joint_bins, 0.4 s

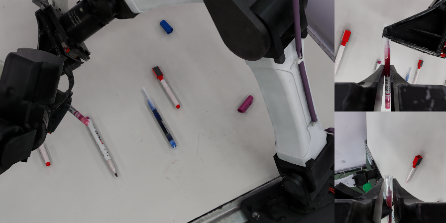R joints 23 121 83 -11 -56 37, 369 17 111, 2 91 -42, 17 -41 -89, 14. L joints -52 92 57 -12 -31 -73, 306 9 115, 77 -15 -62, 29 -78 55, 9. Camera -116 13 703, 46 -23 -86, -45 -89 0

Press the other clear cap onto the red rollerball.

128 128 127 130 128 130 0 129 128 128 128 127 129 0
